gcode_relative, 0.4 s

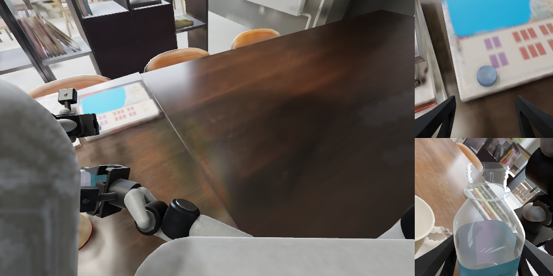R 314 347 145, 30 95 -7, 74 -19 65, 56. L 561 469 89, 74 18 -65, 23 -97 -1, 60. Base. Camera 64 60 552, 69 1 -72, 1 -100 0

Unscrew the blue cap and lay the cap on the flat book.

T1 G91 G1 X-0.7 Y13.4 Z7.3 A-1.4 B-5.0 C-0.8 S15.0
T2 G91 G1 X2.1 Y-2.6 Z1.5 A0.0 B-0.4 C-0.1 S60.9
